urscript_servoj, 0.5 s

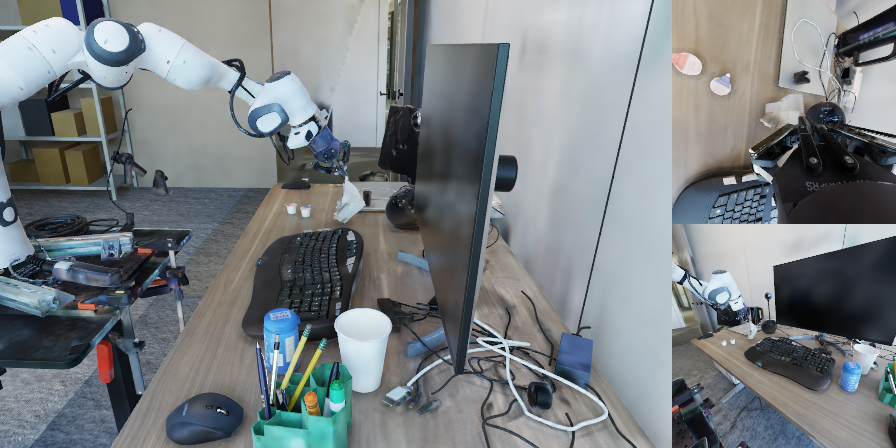R joints 52 60 -30 -71 49 156 77, 759 441 152, 48 28 -83, 82 19 54, 8. Camera 856 -878 513, -8 93 -36, 100 9 0
servoj([0.9074, 1.0508, -0.5225, -1.2457, 0.8509, 2.7228, 1.3499])
rq_move(231)

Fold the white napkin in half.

servoj([0.9074, 1.0508, -0.5225, -1.2457, 0.8518, 2.7228, 1.3502])
rq_move(255)
